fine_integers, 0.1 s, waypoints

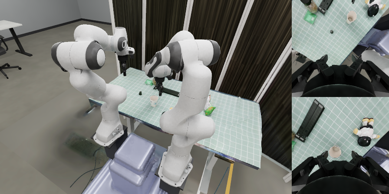R 383 73 167, 0 0 -100, -77 -63 0, 85. L 316 346 298, 0 -2 -100, -78 -62 1, 85. Camera -523 -323 910, 67 38 -63, 50 -87 0
38262,7299,16714,28365,-13421,-9,8491,31561,34606,29796,28141,-13596,118,8490

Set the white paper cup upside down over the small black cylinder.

39207,10316,13627,28779,-12500,-19,8491,31945,36174,29504,28654,-12662,-52,8489
